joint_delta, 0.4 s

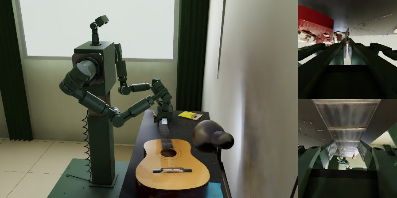R joints 137 -110 76 68 36 -103 -61, 430 -50 85, -9 64 -77, -99 -14 0, 51. L joints -98 -102 62 -88 -66 95 -96, 466 214 69, 37 -91 -18, 91 39 -12, 4. Camera 522 -1773 891, -10 93 -34, 99 11 0

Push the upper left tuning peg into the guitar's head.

R500500500500500500500493 L508495500488501503499496
